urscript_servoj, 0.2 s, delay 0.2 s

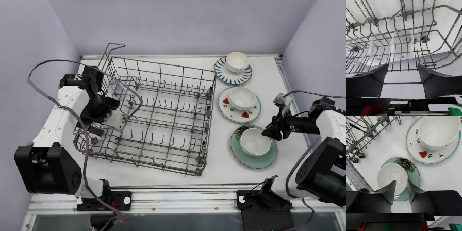R joints -33 81 55 -61 -51 -74, 248 -333 116, 43 64 -64, 72 -67 -19, 36. L joints -2 85 77 -78 -4 109, 277 343 167, 6 6 -100, -94 35 -4, 88. Camera -111 44 856, 50 0 -87, -1 -100 0
servoj([-0.5715, 1.4186, 0.9526, -1.0686, -0.8848, -1.2877]) # right
rq_move(151) # right
servoj([-0.0273, 1.4836, 1.3385, -1.3654, -0.0663, 1.8963]) # left
rq_move(2) # left

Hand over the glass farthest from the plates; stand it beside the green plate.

servoj([-0.5934, 1.4149, 0.9946, -1.1176, -0.8867, -1.2985]) # right
servoj([-0.0262, 1.4835, 1.3441, -1.3624, -0.0689, 1.8913]) # left
rq_move(0) # left
